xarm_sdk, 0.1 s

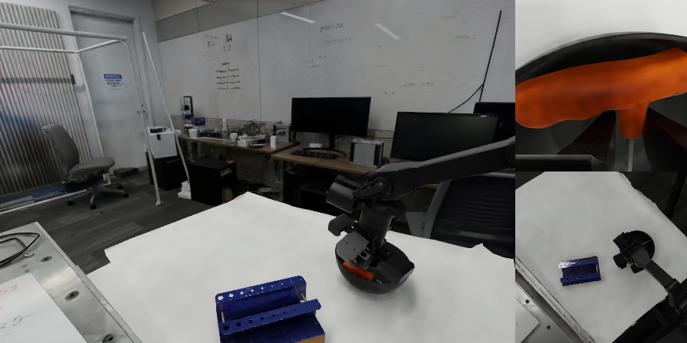R 462 10 59, 18 -16 -97, 96 -16 21, 11. Camera 250 522 475, 71 -63 -32, -67 -74 -3
arm.set_servo_cartesian([462.5, 9.8, 58.8, 167.9, 6.9, 79.1])
arm.set_gripper_position(110)

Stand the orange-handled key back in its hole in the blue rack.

arm.set_servo_cartesian([462.6, 10.0, 66.8, 168.1, 7.0, 79.1])
arm.set_gripper_position(0)
